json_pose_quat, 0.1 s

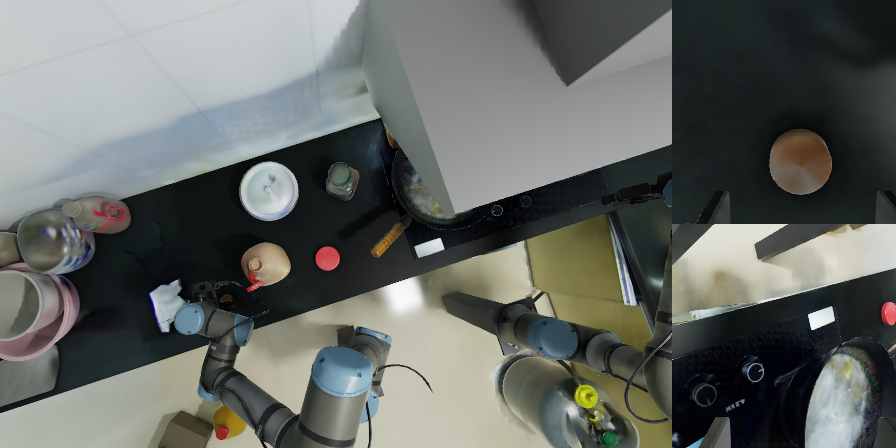R 338 -491 356, 3 63 -78, 22 75 62, 88. L 378 646 51, 0 0 -100, -13 -99 0, 87. Camera 415 233 1330, 9 -3 -100, -30 -95 0
{"right": {"position": [0.338, -0.491, 0.356], "rotation": [0.024, -0.108, -0.936, -0.333], "gripper": 0.088}, "left": {"position": [0.378, 0.646, 0.051], "rotation": [0.002, -0.998, 0.064, -0.001], "gripper": 0.087}}

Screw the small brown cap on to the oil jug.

{"right": {"rotation": [0.023, -0.107, -0.937, -0.333]}, "left": {"position": [0.380, 0.645, 0.046], "rotation": [0.001, -0.998, 0.061, -0.001], "gripper": 0.067}}
